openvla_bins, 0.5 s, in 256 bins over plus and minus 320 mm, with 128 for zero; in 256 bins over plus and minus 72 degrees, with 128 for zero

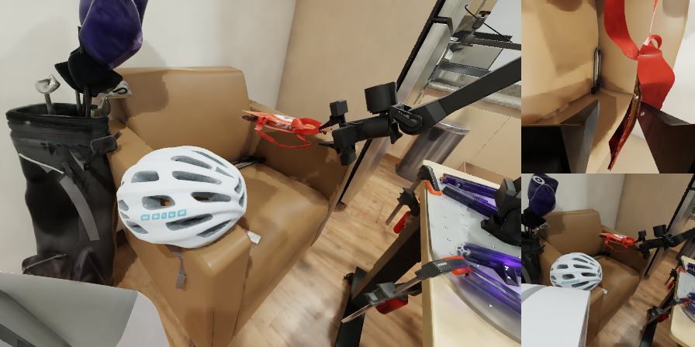R 191 -117 644, -71 3 70, -29 -93 -25, 37. Camera 343, 14 -80 -58

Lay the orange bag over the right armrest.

139 123 153 134 143 137 0
